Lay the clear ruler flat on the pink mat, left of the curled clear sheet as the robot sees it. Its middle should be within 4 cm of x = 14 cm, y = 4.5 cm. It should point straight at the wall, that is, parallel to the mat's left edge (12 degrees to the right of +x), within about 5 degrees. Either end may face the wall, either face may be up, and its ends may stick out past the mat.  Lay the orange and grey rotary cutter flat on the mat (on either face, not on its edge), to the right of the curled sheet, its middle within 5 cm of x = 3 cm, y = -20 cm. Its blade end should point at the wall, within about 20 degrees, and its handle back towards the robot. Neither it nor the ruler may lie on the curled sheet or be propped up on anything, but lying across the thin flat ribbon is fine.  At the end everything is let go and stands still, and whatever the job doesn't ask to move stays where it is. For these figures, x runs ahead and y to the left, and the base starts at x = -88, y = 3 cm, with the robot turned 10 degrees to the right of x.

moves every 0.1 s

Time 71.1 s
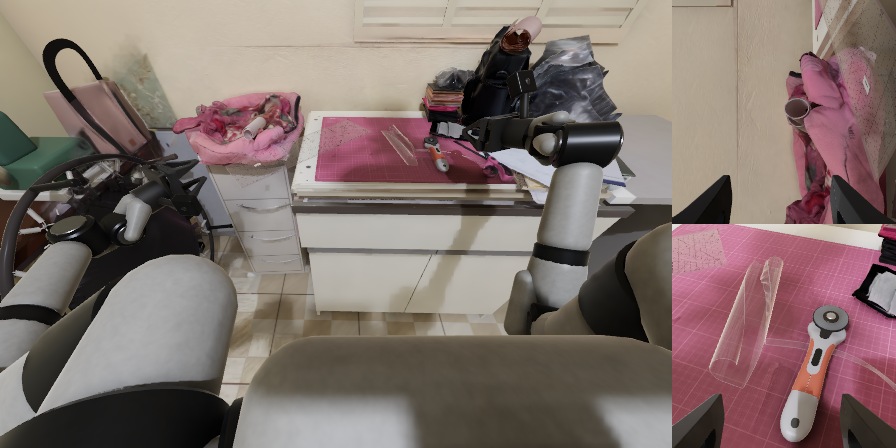C546 R581563397469534588594500534052e579592287 L418579379551500586500600500044e413573259

R500522500e501523502 L500522500e498522498
R500524500e501525502 L499523500e498523498
R500524500e501524501 L499523499e498523498
R500523500e501522501 L500523499e499523498
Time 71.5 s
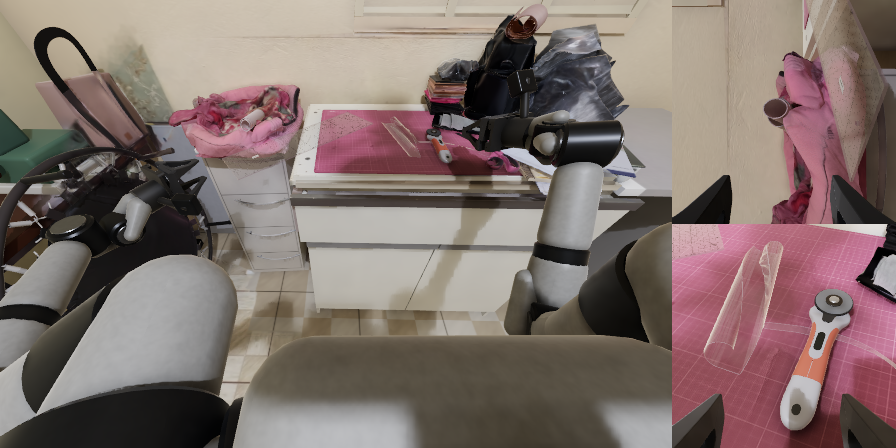C546 R581563397469534589594500534052e579592287 L418579379551500586500600500044e413572259

R500517500e501517501 L500516500e499516498
R500512500e501512502 L499511500e498511499
R500508500e501508502 L500506500e498507498
R500507500e501507502 L500505499e498506498
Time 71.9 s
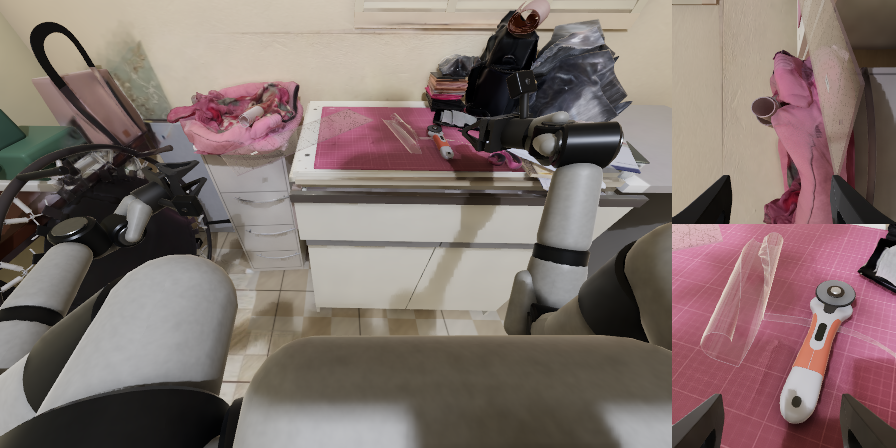C546 R581563397469534589594499534052e579592287 L418580379550500586500600500044e413573259

R500507500e501508502 L500505499e497505498
R500507500e502508502 L500505499e497505498
R500507500e501507502 L500506500e498506499
R500505500e501505501 L500506500e500505499
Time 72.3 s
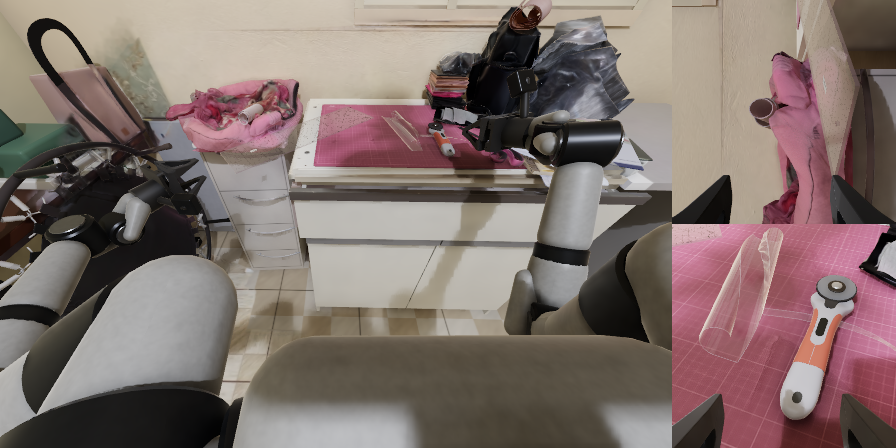C546 R581563397469534588594500534052e579592287 L418579379551500586500600500044e413572259

R501505500e501504501 L499505500e499504499
R500505500e501505501 L499505500e499505499
R500506500e501506501 L499505500e499505498
R500507500e501507501 L501504500e498505498
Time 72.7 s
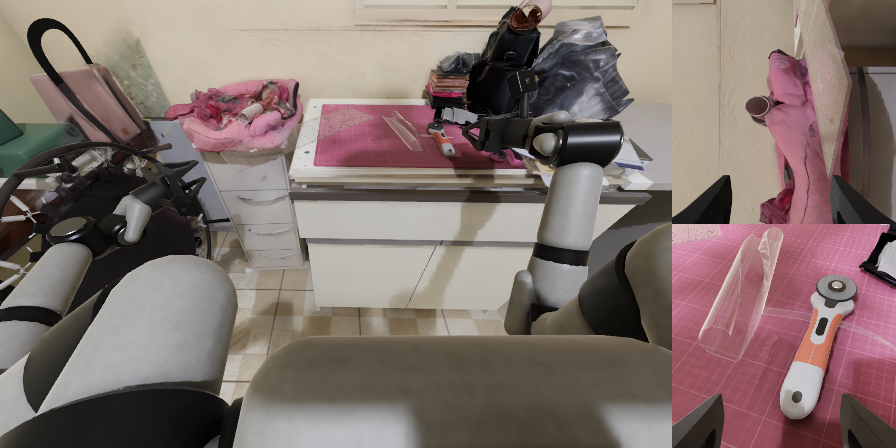C546 R581563397469534588594499534052e579592287 L417580379550500586500600500044e413573259

R500507500e501507502 L501504500e497505498
R500507500e501507502 L501505500e497505498
R500507500e502508503 L500505500e497506498
R500507500e502509503 L500504500e496506498
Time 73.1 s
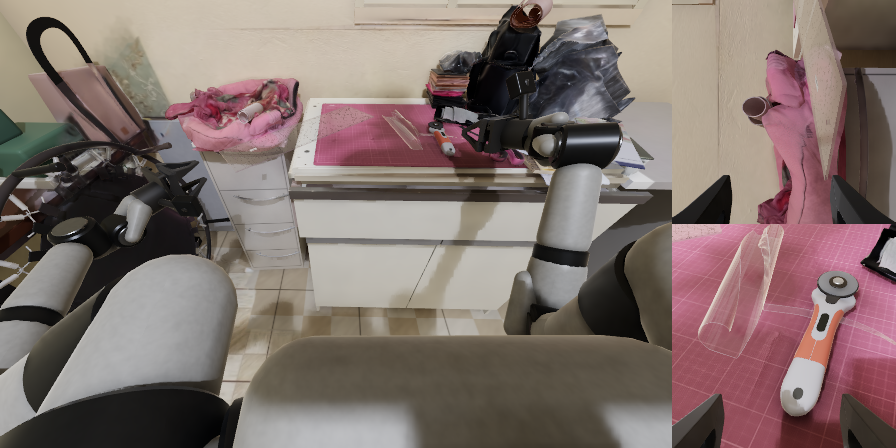C546 R581563396469534588594500534052e579592286 L418579379551500586500600500044e413573259

R501507500e501508502 L500506499e497506498
R501505500e501505501 L499506499e499505498
R500504500e501504501 L499506500e499504498
R501505500e501505501 L500505500e499504499
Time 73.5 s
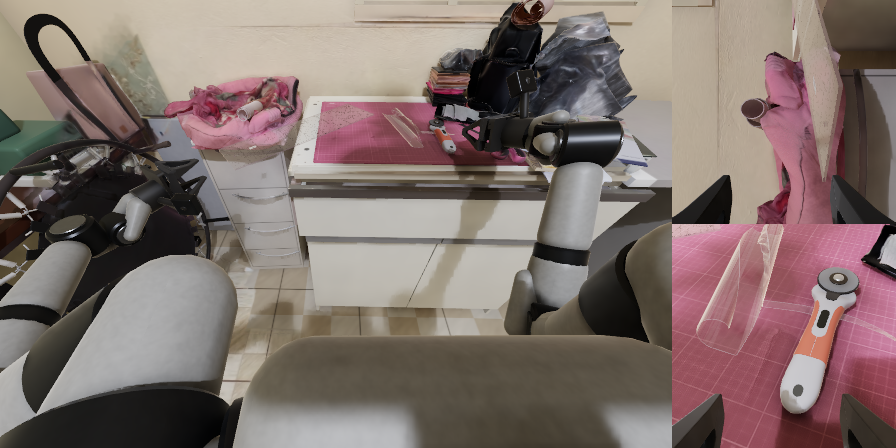C546 R581563397469534588594500534052e579592287 L418579379551500586500600500044e413572259

R500504500e501505501 L500504500e499504498
R500504500e501504501 L499504499e498503498
R501505500e501504501 L499503499e498503498
R501505500e501504501 L499503500e498502498
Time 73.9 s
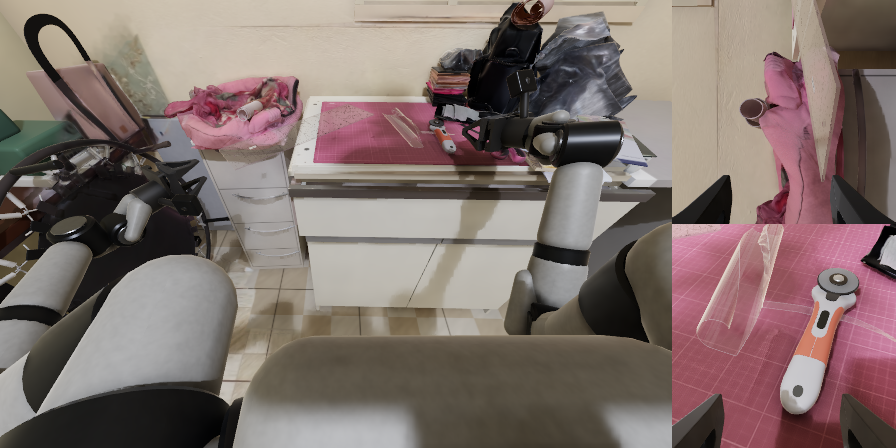C546 R581563397469534589594499534052e579592287 L418579379551500586500600500044e413573259

R500504500e501504501 L500503500e498502499
R500504500 L499502500
R500503500
R501502500
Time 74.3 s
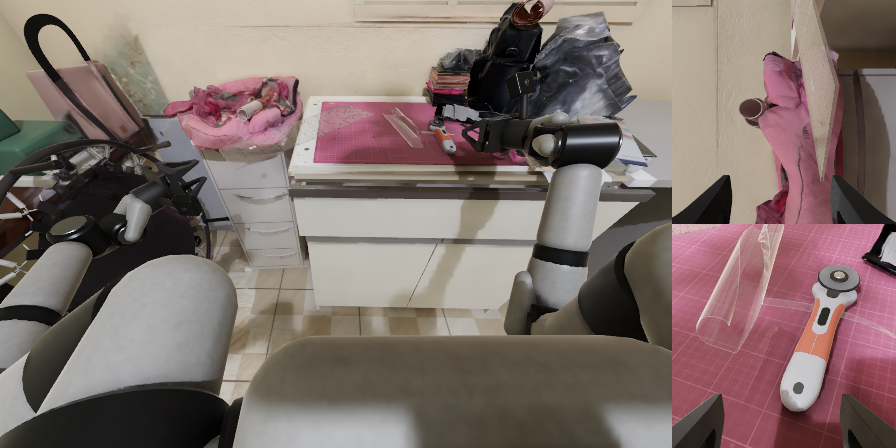C546 R581564396469535588594500534052e579592286 L418579379551500586500600500044e413573259

hold
hold
L507509511
L514516522
L512507517
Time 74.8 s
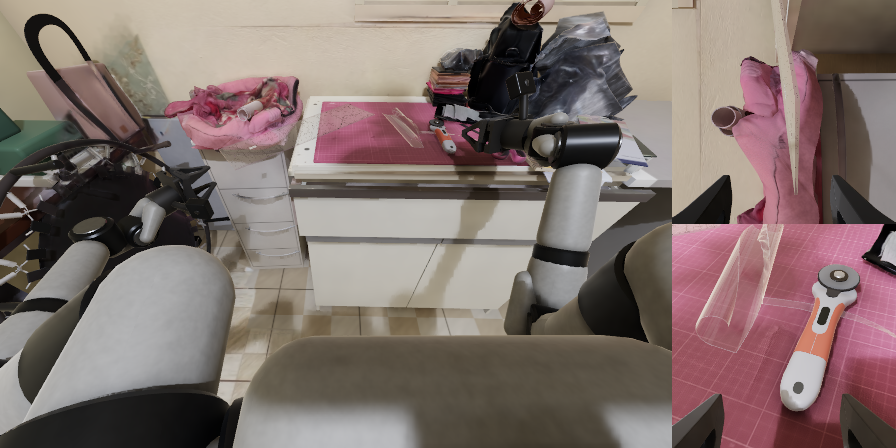C546 R581564396469535588594500534052e579592286 L421586382551503586499600497044e414574262

L510500519503499500500e514515517
L513507524e519517523
L514507518
L516503517
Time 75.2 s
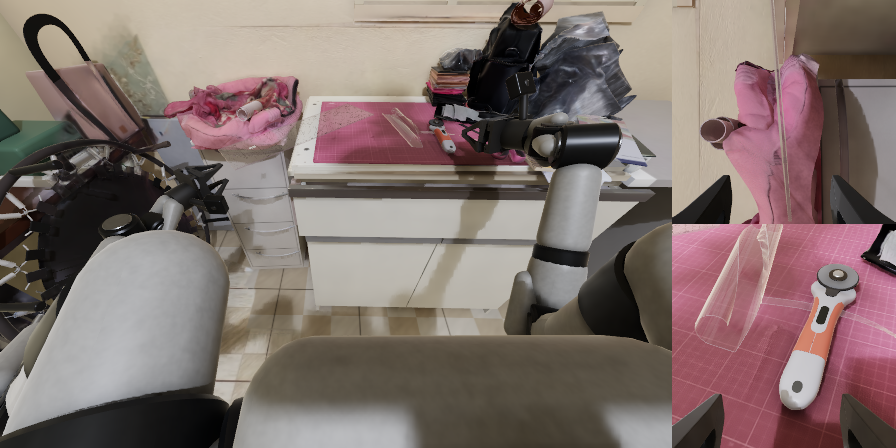C546 R581564396469535588594500534052e579592286 L425589389550500587500600500044e420579269

L513500521
L514496523e515505523
L509497514e513508514
L507498511
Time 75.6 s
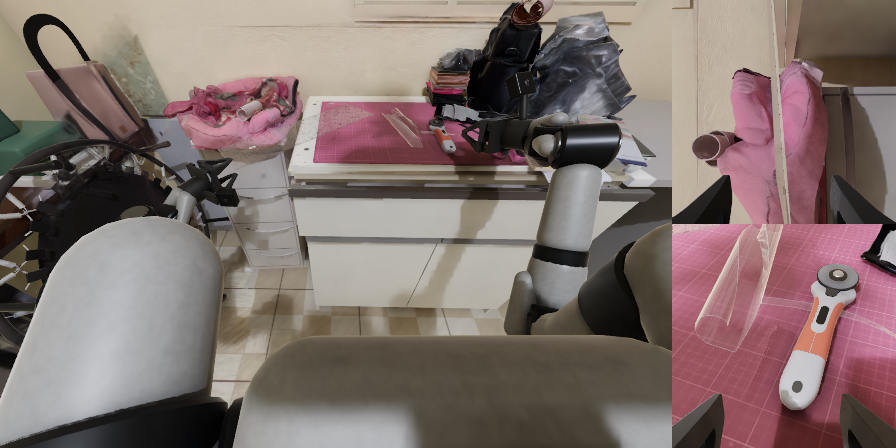C546 R581564396469535588594500534052e579592286 L429589397550500587499600500044e425580277

L507500511
L507497511
L509498510
L505499508e509504509
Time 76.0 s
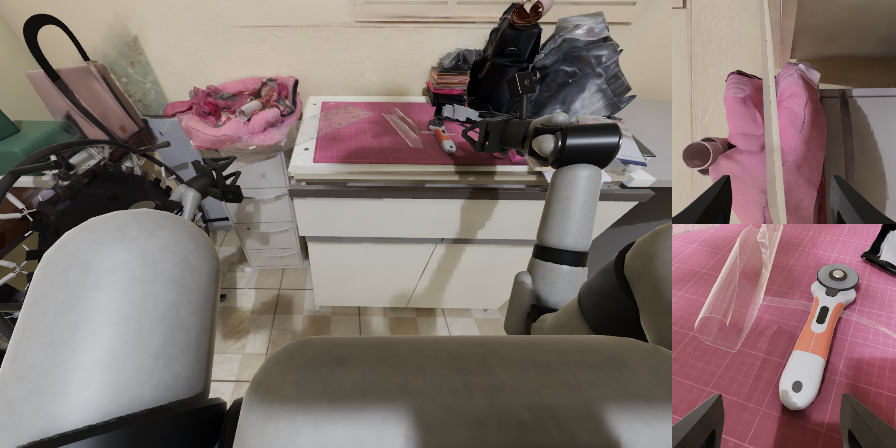C546 R581564396469535588594500534052e579592286 L431589400550501587498600500044e426579280

L505498507e510505508
L506498507
L506499508
L504498506
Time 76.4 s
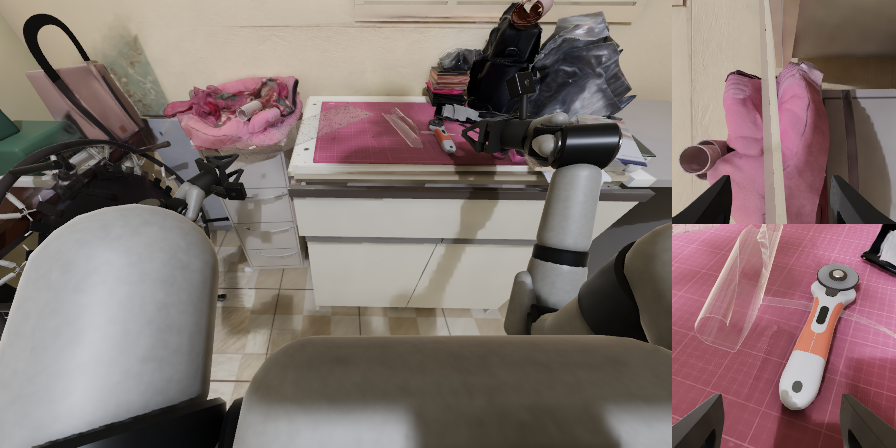C546 R581564396469535588594500534052e579592286 L432589403549501587499600500044e429580283

L504498503
L503499501
L502500501
L502500501
L502500501
